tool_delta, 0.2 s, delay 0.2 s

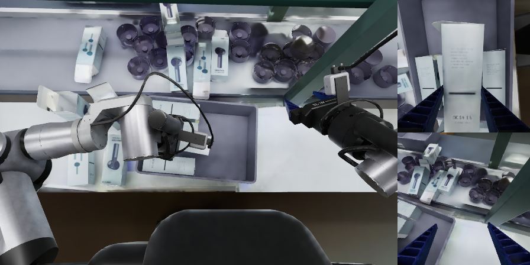R 297 573 250, -23 64 74, 96 1 29, 86. L -40 698 155, 27 96 11, -19 16 -97, 61. Camera 884, 3 97 25, 100 -3 0

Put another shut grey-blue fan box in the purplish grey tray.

R496512499496503502501 L477503499492499491497
